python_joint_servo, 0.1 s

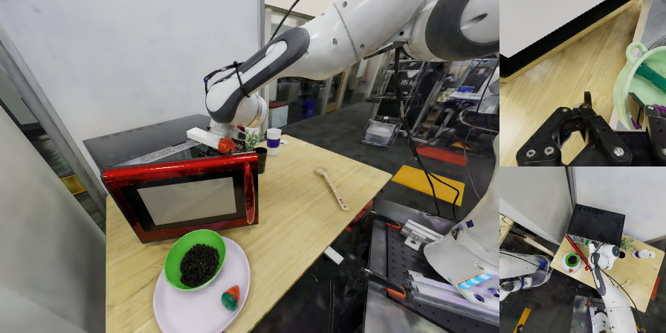R joints 14 37 -3 -88 30 133 69, 717 210 145, 9 38 -92, 97 16 16, 50. Camera 324 505 502, 50 -68 -54, -81 -58 -1
arm.servo_j([0.245, 0.649, -0.058, -1.542, 0.519, 2.320, 1.204])
arm.gripper.move(0.050)

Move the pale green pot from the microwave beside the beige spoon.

arm.servo_j([0.252, 0.719, -0.060, -1.470, 0.520, 2.353, 1.219])
arm.gripper.move(0.049)
